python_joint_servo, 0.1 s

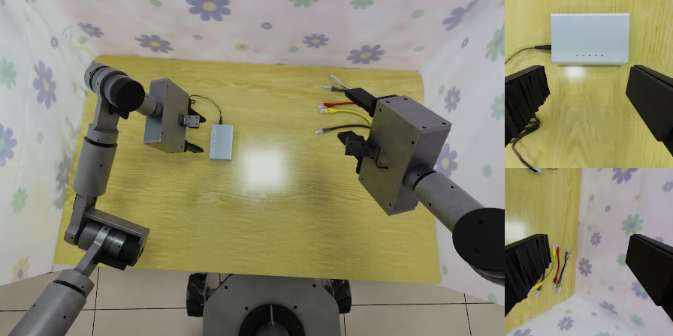R joints 84 105 -64 -104 83 22 47, 443 -104 326, 75 24 -62, 63 3 78, 72. L joints 14 89 -93 -64 -30 107 59, 506 205 71, -2 -38 -92, -100 5 -1, 72. Camera 253 73 794, 22 -1 -98, -2 -100 1
right.servo_j([1.475, 1.831, -1.118, -1.810, 1.457, 0.388, 0.815])
right.gripper.move(0.072)
left.servo_j([0.247, 1.556, -1.622, -1.117, -0.520, 1.874, 1.033])
left.gripper.move(0.072)

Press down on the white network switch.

right.servo_j([1.389, 1.820, -1.153, -1.718, 1.385, 0.301, 0.874])
